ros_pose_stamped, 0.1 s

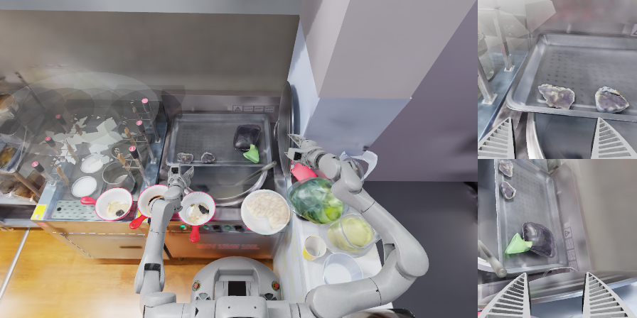R 686 -220 428, 75 32 -57, 63 -14 76, 70. L 723 289 160, 82 6 -57, 9 -100 3, 100. Camera -94 25 1429, 57 -2 -82, -1 -100 2
right_pose: {position: {x: 0.6855, y: -0.2205, z: 0.4276}, orientation: {x: 0.621, y: 0.632, z: 0.428, w: 0.176}}
right_gripper: {position: 0.0698}
left_pose: {position: {x: 0.7230, y: 0.2887, z: 0.1604}, orientation: {x: -0.885, y: -0.046, z: -0.462, w: 0.010}}
left_gripper: {position: 0.0995}

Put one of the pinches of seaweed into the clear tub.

right_pose: {position: {x: 0.6848, y: -0.2199, z: 0.4306}, orientation: {x: 0.620, y: 0.633, z: 0.429, w: 0.176}}
right_gripper: {position: 0.0712}
left_pose: {position: {x: 0.7378, y: 0.2884, z: 0.1583}, orientation: {x: -0.889, y: -0.045, z: -0.455, w: 0.010}}
left_gripper: {position: 0.0993}
